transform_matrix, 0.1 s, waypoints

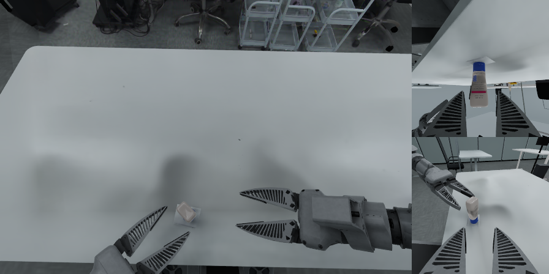R 383 -40 120, 15 81 -57, 98 -19 -1, 60. L 356 124 92, 66 -66 -35, 71 70 1, 69. Camera 338 52 589, 44 -1 -90, 0 -100 1
right matrix: 0.114 0.982 0.152 0.383 0.559 -0.190 0.807 -0.040 0.821 -0.007 -0.571 0.120; gripper: 0.060
left matrix: -0.240 0.711 0.661 0.356 0.253 0.703 -0.665 0.124 -0.937 0.007 -0.349 0.092; gripper: 0.069

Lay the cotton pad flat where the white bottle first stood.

right matrix: 0.111 0.981 0.158 0.384 0.556 -0.193 0.809 -0.040 0.824 -0.002 -0.567 0.120; gripper: 0.061
left matrix: -0.247 0.712 0.657 0.319 0.244 0.702 -0.669 0.154 -0.938 -0.005 -0.347 0.119; gripper: 0.070
